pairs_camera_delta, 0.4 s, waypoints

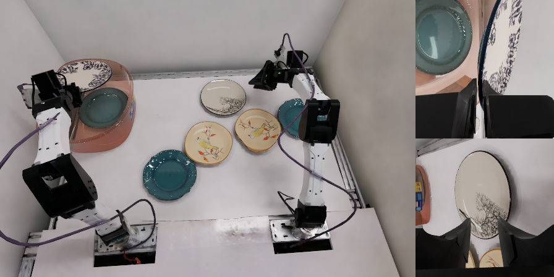R 205 -245 1089, -69 -19 70, 65 27 71, 34. L -466 -164 878, -39 -32 86, -4 -93 -36, 5. Camera 940, 0 -49 -87

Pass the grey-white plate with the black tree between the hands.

R: position x=+1 y=+23 z=+11 rotation rx=-10.8 ry=-1.8 rz=+3.5 grip=-1 | L: position x=+0 y=-5 z=-6 rotation rx=+1.7 ry=-0.1 rz=+0.1 grip=-5
